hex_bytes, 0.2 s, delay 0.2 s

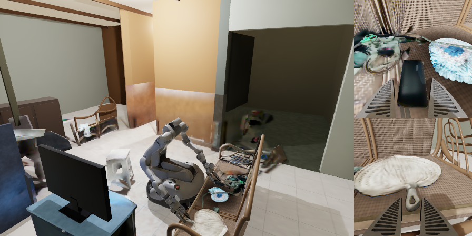R 84 1337 1304, 70 52 -49, -57 0 -82, 47. L 452 1343 1832, 52 67 -53, -71 0 -70, 90. Camera 1359, 0 30 95, 100 0 0

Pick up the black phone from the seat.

800800800800800800FFF8057F67F2804807807CEE
